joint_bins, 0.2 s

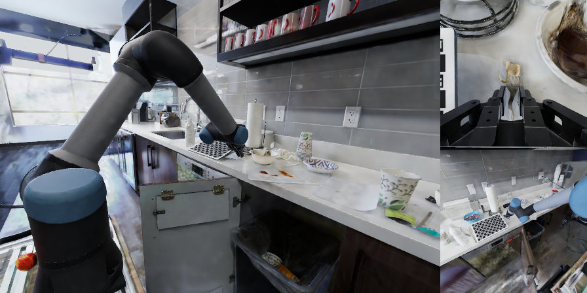R joints -169 -54 94 -164 -95 8, 737 260 34, 57 2 -82, 3 -100 0, 16. Camera 18 -424 294, 63 75 -22, 77 -64 3

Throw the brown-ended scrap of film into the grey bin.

128 128 128 128 128 128 0
